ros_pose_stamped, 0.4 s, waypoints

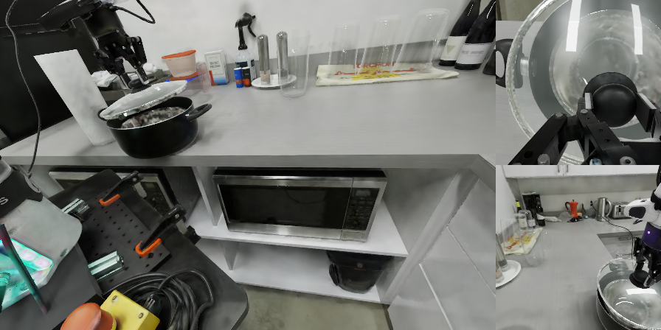R 342 189 187, 8 -12 -99, -51 85 -14, 47. Camera 113 -427 284, 56 59 -58, 65 -75 -13
pose: {position: {x: 0.3415, y: 0.1886, z: 0.1867}, orientation: {x: -0.269, y: 0.960, z: -0.068, w: 0.024}}
gripper: {position: 0.0473}

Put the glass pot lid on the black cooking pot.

pose: {position: {x: 0.3421, y: 0.1875, z: 0.1844}, orientation: {x: -0.270, y: 0.960, z: -0.068, w: 0.019}}
gripper: {position: 0.0075}
